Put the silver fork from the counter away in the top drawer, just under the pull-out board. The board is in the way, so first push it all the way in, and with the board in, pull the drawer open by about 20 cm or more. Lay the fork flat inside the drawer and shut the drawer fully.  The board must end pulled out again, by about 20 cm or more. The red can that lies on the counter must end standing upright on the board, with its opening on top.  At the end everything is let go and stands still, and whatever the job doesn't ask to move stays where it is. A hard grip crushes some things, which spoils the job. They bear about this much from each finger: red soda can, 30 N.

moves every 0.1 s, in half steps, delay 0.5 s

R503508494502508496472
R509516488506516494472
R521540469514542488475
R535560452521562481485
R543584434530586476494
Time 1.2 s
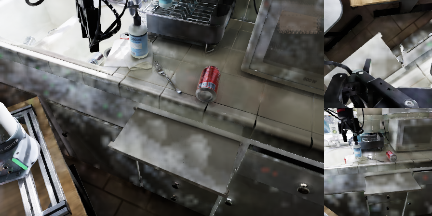C549 R454593379492598481459514590088e352521340

R545598423536602474500
R545604418543612478500
R544606417545616481500
R547606417547616489500
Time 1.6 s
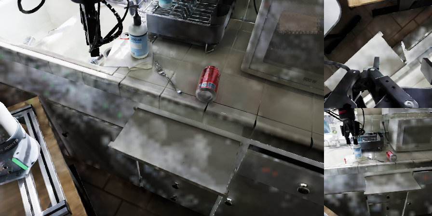C549 R456595378492598482465514592066e352521340

R550604418550616494500
R554606418553616504500
R559608418553614511500
R561610414555612519500
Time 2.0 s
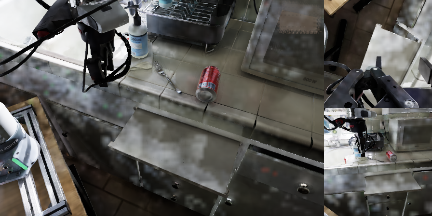C549 R465610365499600503518497598060e349522342

R565614409554608526500
R566616406557606534500
R574614404558600540500
R579620408555588542500
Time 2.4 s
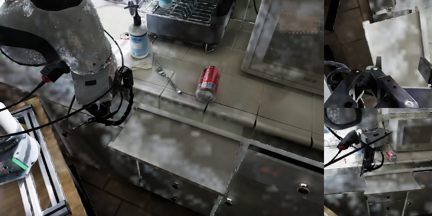C549 R472625354511596528568473568060e353520343

R578628415555574542500
R573644439541552534500
R568658458529534527500
R555646484518518519500
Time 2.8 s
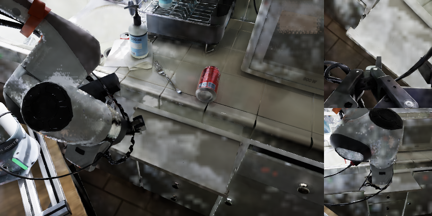C549 R479641342522584549595470510060e373517341

R547624501514510513500
R543580519510504506500
R542542529507502500500
R539512535
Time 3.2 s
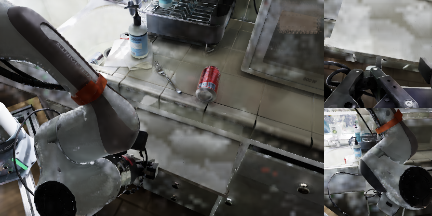C549 R487657333530573561594491466060e404520343

R537496541504500495500
R542490561
R550490582
R565490620
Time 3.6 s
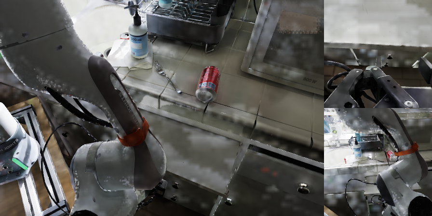C549 R492676334527572563591501460060e427531347

R575490646
R575486653
R573484650
R559484621
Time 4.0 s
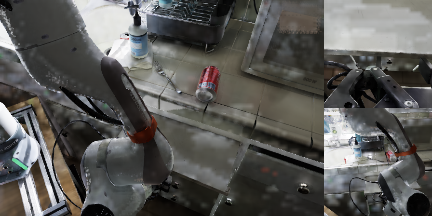C549 R496677339528571565592501460060e430533349

R546484596
R535486568
R528488548
R525490539
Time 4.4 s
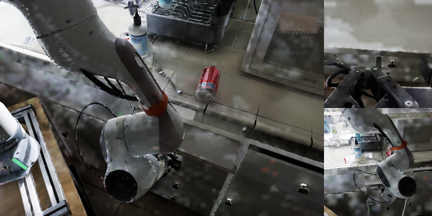C549 R505678357528571565592499461060e431534355

R526492536
R525492534
R526492536
R522494529
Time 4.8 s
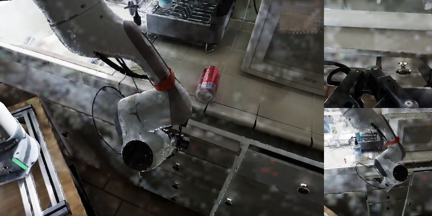C549 R510677371528571565592499461060e430534360

R521492527
R516494516
R514496504
R511504482
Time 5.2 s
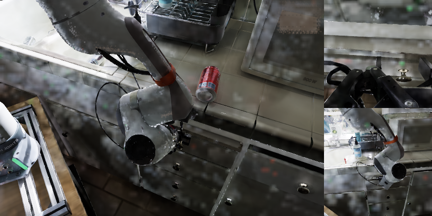C549 R512677374528571565592499461060e430534361

R506514459
R507520457
R508524458
R508516474
R507508489
R508502498
R507498500
